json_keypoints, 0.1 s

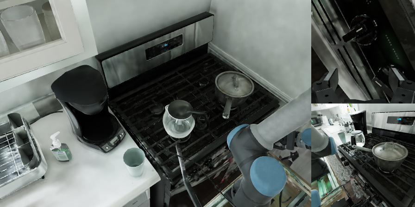R 170 -382 -63, 83 17 -54, 55 -47 69, 65. Camera -59 516 991, 53 -38 -75, -58 -81 0
{"arm": {"points": [71.3, -401.7, 2.1, 146.9, -361.8, -92.3, 193.7, -401.8, -33.1]}}

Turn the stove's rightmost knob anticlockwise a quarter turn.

{"arm": {"points": [57.2, -404.7, 11.4, 127.0, -360.7, -90.2, 184.7, -409.4, -17.8]}}
